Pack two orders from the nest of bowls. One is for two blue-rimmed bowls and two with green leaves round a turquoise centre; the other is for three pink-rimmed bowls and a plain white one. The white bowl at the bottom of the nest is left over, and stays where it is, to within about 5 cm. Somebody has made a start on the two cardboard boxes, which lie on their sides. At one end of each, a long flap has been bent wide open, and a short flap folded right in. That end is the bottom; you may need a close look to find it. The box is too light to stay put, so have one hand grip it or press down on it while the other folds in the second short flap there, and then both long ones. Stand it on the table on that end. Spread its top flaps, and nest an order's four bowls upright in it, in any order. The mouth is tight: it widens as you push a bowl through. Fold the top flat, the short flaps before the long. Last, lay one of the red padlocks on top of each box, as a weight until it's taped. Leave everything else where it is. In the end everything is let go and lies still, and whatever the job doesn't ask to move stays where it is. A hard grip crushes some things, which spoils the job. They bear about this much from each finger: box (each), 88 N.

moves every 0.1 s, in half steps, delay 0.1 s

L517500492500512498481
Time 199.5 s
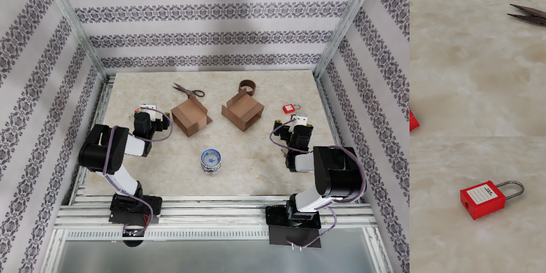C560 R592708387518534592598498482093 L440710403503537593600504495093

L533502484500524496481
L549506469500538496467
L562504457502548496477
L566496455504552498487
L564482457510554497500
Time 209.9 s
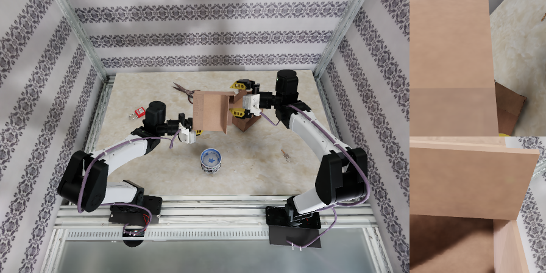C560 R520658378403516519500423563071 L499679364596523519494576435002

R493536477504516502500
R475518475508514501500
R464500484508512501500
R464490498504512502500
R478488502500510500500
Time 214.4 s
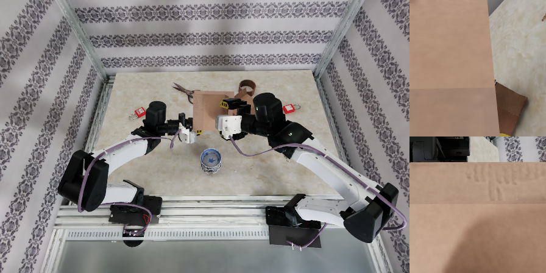C560 R511655358424541550502425566071 L499680364596523519495576436002

hold
hold
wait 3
R509510505498494502500
R515516510498488504500
R532514513501482510500
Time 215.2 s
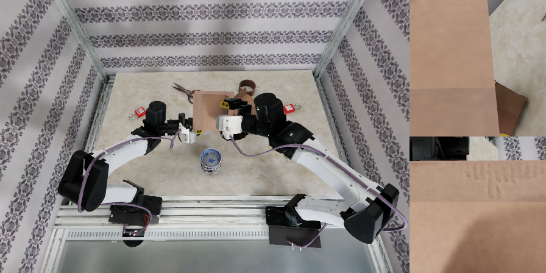C560 R512655358424542550503425566071 L499680364596523519495576435002

R537506512505476513500
R530502515510470519500 L502494498
R516496516517464524500 L502496500
R492498521519460526500 L502496500
R477508531517460524500 L500496502
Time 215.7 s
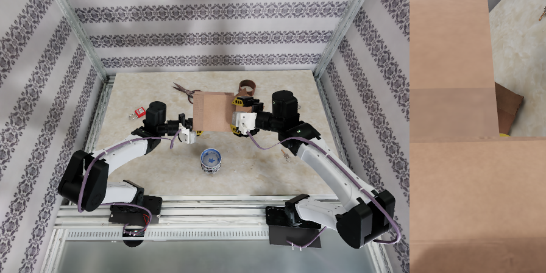C560 R522659364418535546506425566071 L499680364595523518494575434002

R459522529510462521500 L500496502
R452526521504466518500 L500496502
R485522506500468514500 L500496502
R518520498495472513500 L500496502
R551520505497478512500
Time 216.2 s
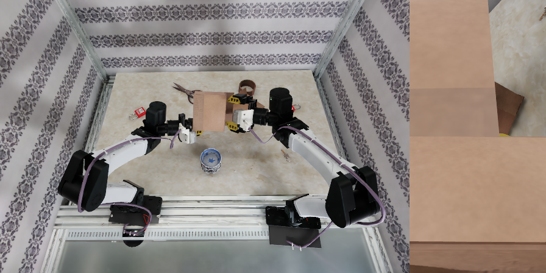C560 R519664370409525534504424565071 L499680364596523518494576435002

R562526513503480510500
R554528516505480510500
R529538531507482505500
R507546544508484503500
R496552559508488503500
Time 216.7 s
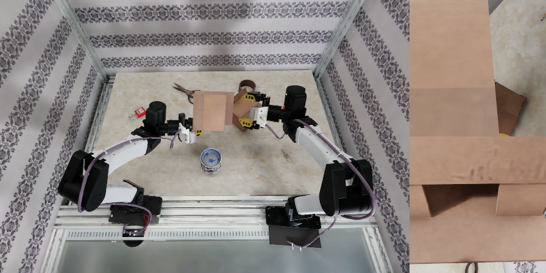C560 R531669377407520532505424565071 L499680364596523519495576435002

R497530547510490503500
R474516541508492503500
R450508536506494503500
R453506531504494504500
R454498501496496500500
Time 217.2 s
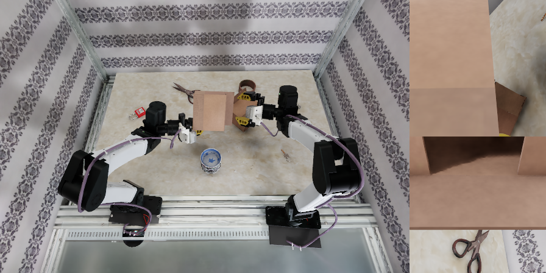C560 R527677384406520529504423564071 L499680364596523519495576435002

R466480480492500501500
R466460463492500501500
R468448449494500501500
R466456445492498501500
R461472452490498499500
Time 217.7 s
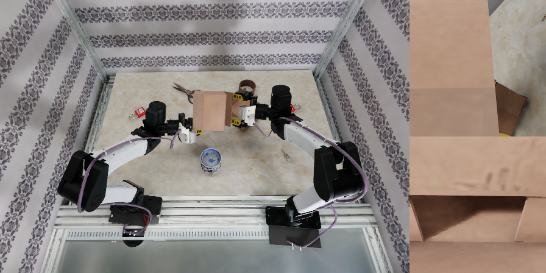C560 R520670379406518529504422562071 L499679364596522519495576436002

R469494459484496498500
R480508462478494498500
R511510457476490499500
R533510450476488499500 L500504502
R547510451478488498500 L498504502
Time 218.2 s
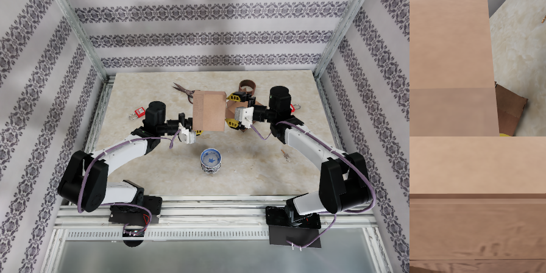C560 R518666374406519529504423564071 L499679364596522518494577436002

R551510466486492498500 L498504502
R544512475490492497500 L498504502
R532512478494492499500 L500504502
R526508481496492498500 L500504502
R520504482498492498500 L500504502
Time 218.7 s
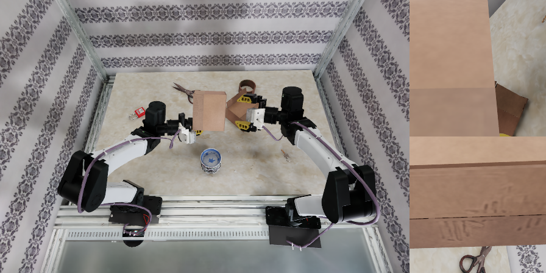C560 R527666371407521530504426567071 L499679364596522518495577436002

R516502482498492500500
R516500482498494500500
R516498484500494500500
R516500484498494500500
R510504485496492500500
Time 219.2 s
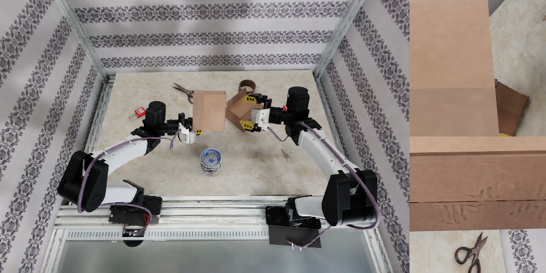C560 R531665371408521532505424565071 L499679365596522519495577436002

R504506485496492500500
R500504484496490500500
R498504484494490503500
R498502484494492503500
R499502486494492503500
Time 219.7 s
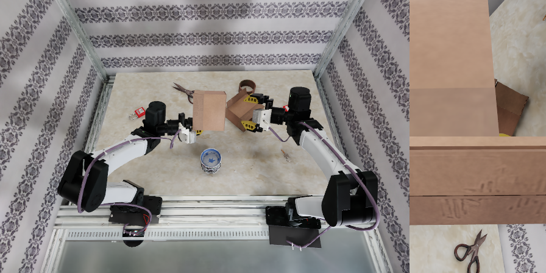C560 R532665371408522532504423564071 L499679364596522519495577436002

R499502488496494500500
R499502492496494500500
R500500496
hold
R500494502
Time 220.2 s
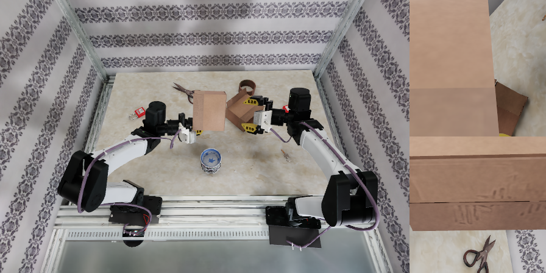C560 R532666369406522528503426567071 L499679364596523519495576436002

R498494504
R499494506
R499494506
R500498504
hold
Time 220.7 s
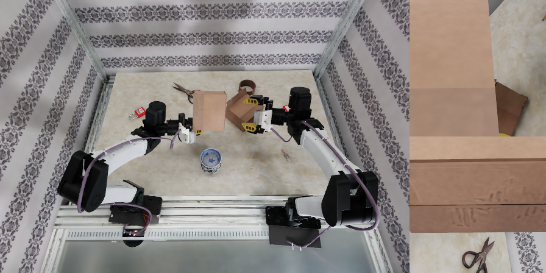C560 R532665369406521528502425566071 L499679364596523519495576436002

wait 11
R509510511498506502492
R518518522496512504492
R532540535485520508485
R540562538473526511489
R531554531475522511494
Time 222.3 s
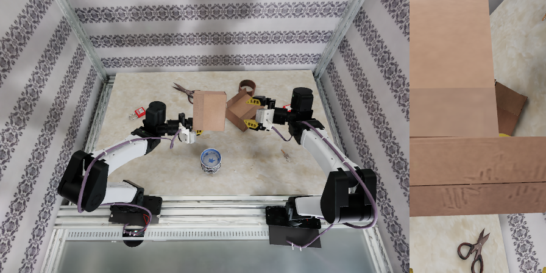C560 R536668373408520532507427568056 L499680364596523519495576436002

R533556531471524511500 L490514499491492509498
R536554534471526511500 L480526498482484518498
R533550531473524509500 L480524498484484518498
R536560532469526509500 L474512497484480522498
R538564534467526510500 L469502495486476524498
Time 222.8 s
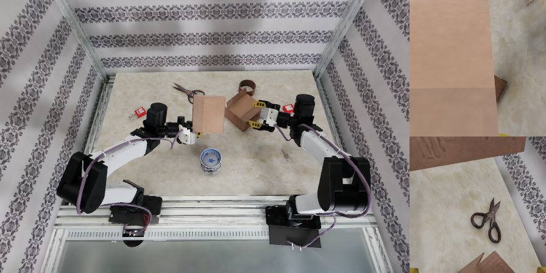C560 R542678378411521540521440577053 L497685364592532521493569428002

R533556529471524509500 L474492499490480519498
R537562530469526509500 L472488499490476521498
R539564530467528510500 L468492501486474524498
R535556526471524509500 L472490501488478519498
R537564526467526510500 L468490501486474522498
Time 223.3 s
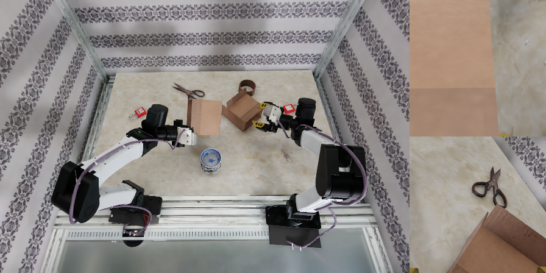C560 R549688384415525547534456583053 L493689362583549528493559419002

R539566528467528510500 L466494500485472526498
R533558525471526509500 L470488499488476521498
R537564526469528509500 L466488498488474521498
R541568528467528510500 L459490496486472524498
R537558524471524509500 L468486497490476519498
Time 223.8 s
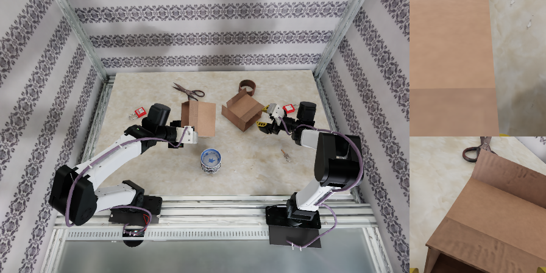C560 R556699389421530553547474584053 L487692361569565531496547412002

R539562528469526509500 L466484498490474521498
R540556534469528509500 L463486496488472523498
R534542533477524507500 L470482499492478517498
R531536531479522506500 L468484499488476519498
R527528529483520508500 L464490498484472524498
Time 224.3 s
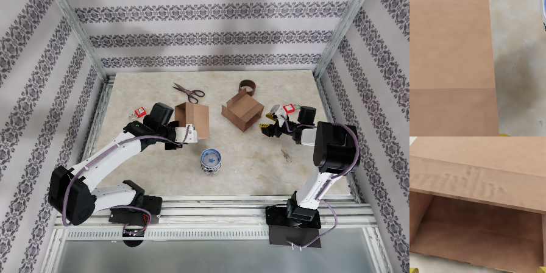C560 R562712393426537556559495581053 L482693359555577533502538407002

R521520524487516505500 L461494494479468528498
R516512516492512503500 L459500492477466531498
R509500513498508500500 L453504491473464533498
R505498512500506500500 L451504489473464533498
R505498512 L451504489474464535498
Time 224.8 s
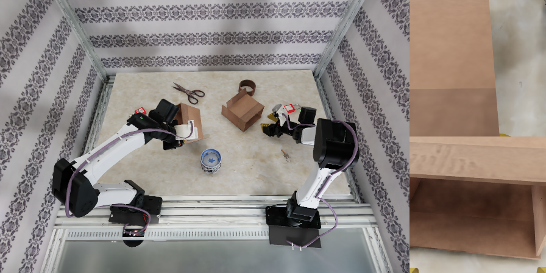C560 R565715395428539557563502578053 L476694358535589528513525404002

R505500510 L452504487474464535498
R505500510 L452504485474464535498
R503500508 L450502483474464535498
R502500504 L450502483474464535498
L450502483474466535498
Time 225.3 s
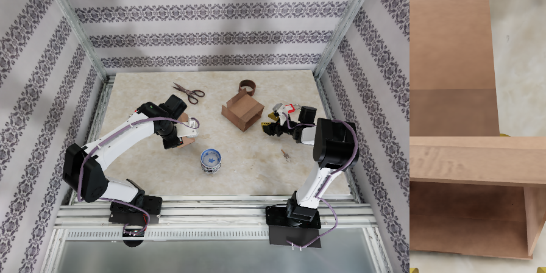C560 R565715396429539559565502576053 L471697357512598516529512405002

L450502481472466535498
L448502481472464537498
L452504487474464535498
L455508491475464533498
L464532498477472529498
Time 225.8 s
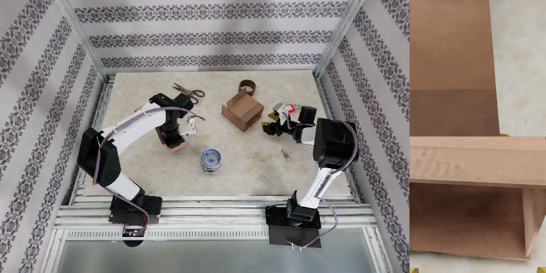C560 R566715396430539559565502576053 L466700356492600500546503411002

L472554501480482524498
L478548500484490518498
L480546500489494513498
L482546500493496509498
L479546494493496509498
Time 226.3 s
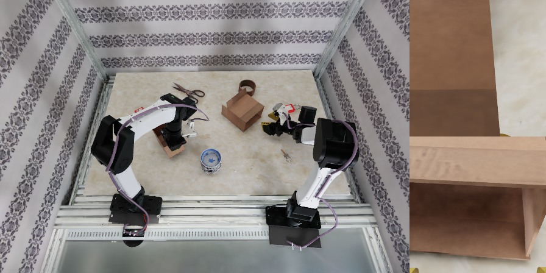C560 R566715396430539559565502576053 L464710356483598488553499415002

L477544488493498511498
L479528492495498509498
L479522492495498509498
L479522494495498509529
L479522492495498509529
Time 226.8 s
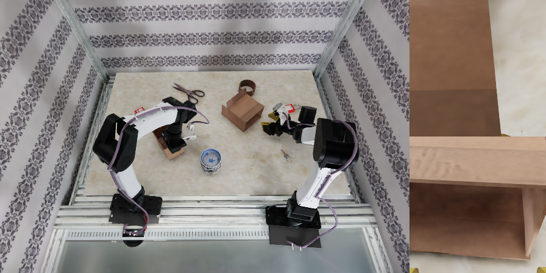C560 R566715396430539559565502576053 L464713355482598487554499416007

L479516494495498509519
L482506498497498506500
L484502498497498506500
L487502495496498504500
L491500493
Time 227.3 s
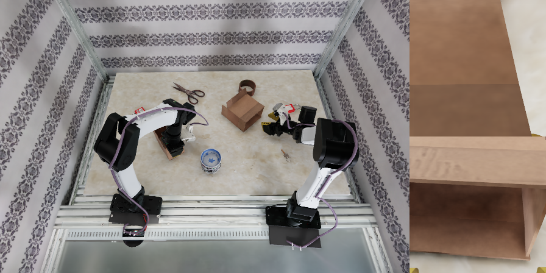C560 R566715396430539559565502576053 L462716355480597486555499416030

L493498493
L495468490501500494500
L497438486504500485500
L498410480508500479500
L502412482508502479500
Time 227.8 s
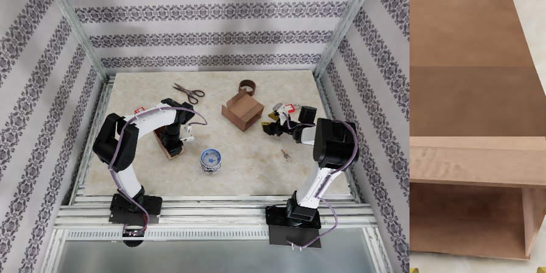C560 R566715396430539559565502576053 L460714355481597486556500417030

L509406489511504473500
L514404497515506468500
L514404500519506468500
L505422524517506472510
L496448539510508481510
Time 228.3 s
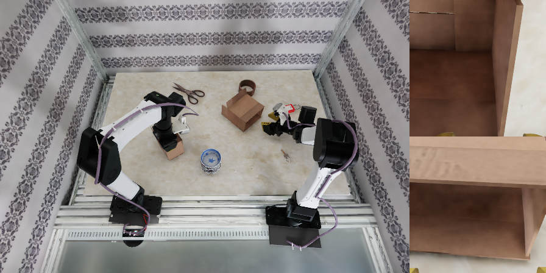C560 R566715396430539559565502576053 L460699355493600496557501418032

L489470547505508487506
L498480534503510490500
L503486530501512492510
L505484530501510492510
L505482532503508492505
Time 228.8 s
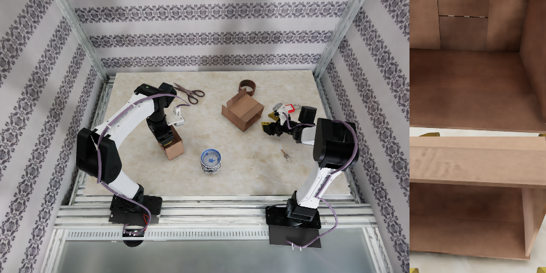C560 R566715396430539559565502576053 L456696362495600498557501418047

L505484528503508492500
L504484522503508492500
L507482523503508492500
L507482523503508492500
L507482523503506492500
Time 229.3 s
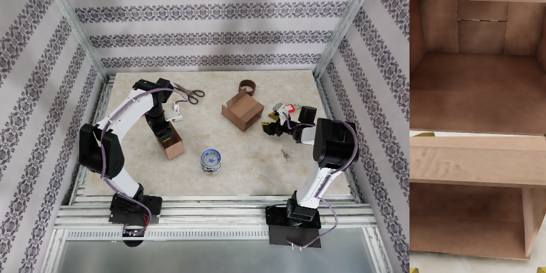C560 R566715396430539559565502576053 L454696367496600498557501418049

L508484517503506492500
L509484511503506492500
L513484507503506492500
L513484507503506492500
L513484507503506492500
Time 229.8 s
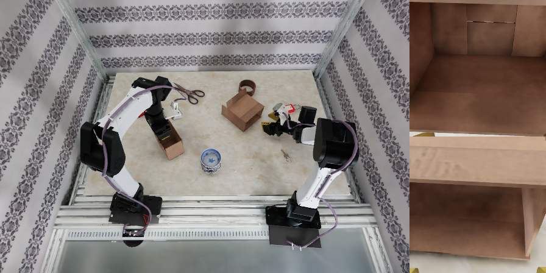C560 R566715396430539559565502576053 L453696368496600498556501417049

L513484507503506492500
L513488505501504492500
L510492501501504494500
L506496499
hold
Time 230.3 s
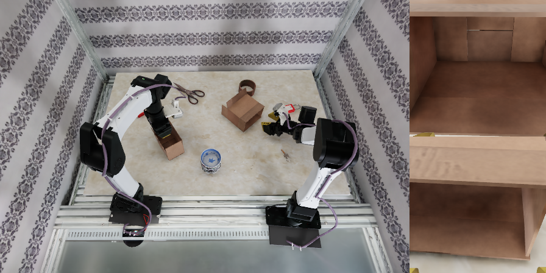C560 R566715396430539559565502576053 L454694369499600500554500416049

hold
hold
hold
L515522506504498500506
L531548511508498497506
L542564516510498497500
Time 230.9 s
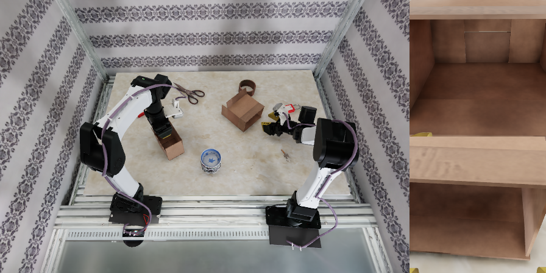C560 R566715396430539559565502576053 L455695369500600500554500416053

L530572503504498498538
L516568498500496500538
L506554499500494500520
L506536503
L507524507
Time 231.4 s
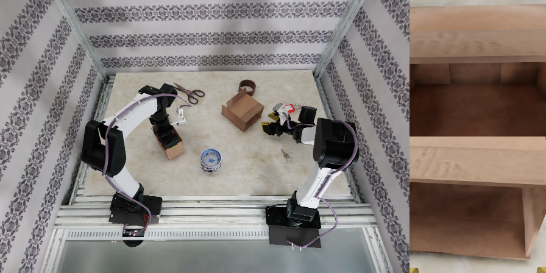C560 R566715396430539559565502576053 L457704368499600499553499415092

L509534513506496499500
L510546515506496499500
L512552517506496497500
L512544515506496499500
L509540509
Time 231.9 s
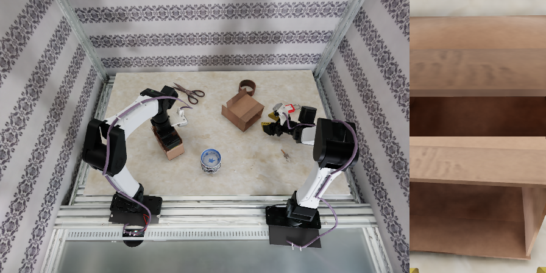C560 R566715396430539559565502576053 L458708369500600501553501415092

L506538501500496500500
L504538498
L504536498
L503538494498496502500
L501538494
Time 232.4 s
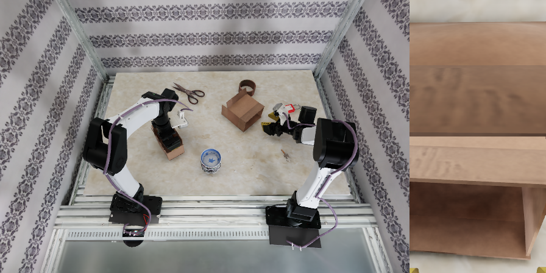C560 R566715396430539559565502576053 L458712369500600501554501416092

L504534496
L504528498
L504524498
L504526498
L504524498
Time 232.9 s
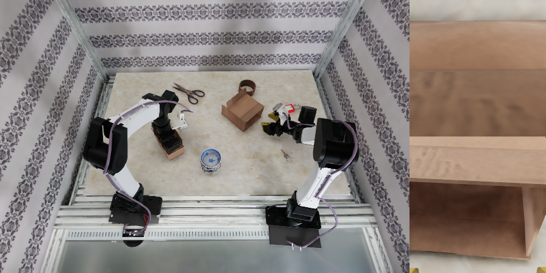C560 R566715396430539559565502576053 L458713368500600500554500416092

L504524498
L502524496
L502522496
L502522496
L502522496
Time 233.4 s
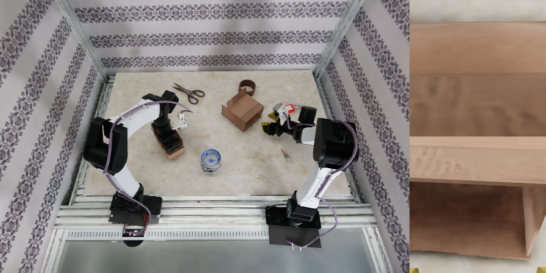C560 R566715396430539559565502576053 L458714368500600500554500416092

L502522496
R504498518506504501494 L499492488492498505460
R508498533512506501494 L496464478487498507460
R513498551518508502500 L491436473483498508476
R513496549516508500500 L491436475487500507500
R514494559518510502500 L497434486492500505460
